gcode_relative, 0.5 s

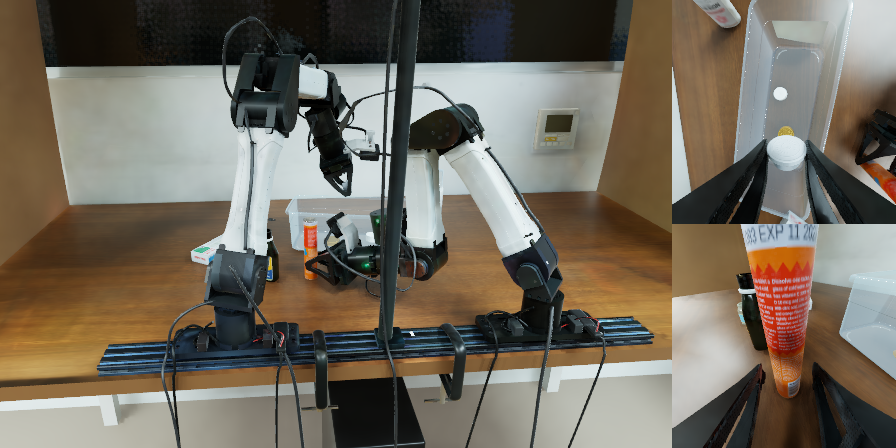R 255 116 36, 46 86 -24, 87 -48 -5, 48. L 404 31 154, 12 -35 -93, -99 6 -15, 33. Camera -704 150 511, 92 -8 -37, -8 -100 0

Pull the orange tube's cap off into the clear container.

T1 G91 G1 X-19.5 Y-49.2 Z29.1 A-5.4 B0.1 C-3.5 S62.2
T2 G91 G1 X6.1 Y-9.3 Z-87.0 A7.0 B8.0 C-1.5 S0.0
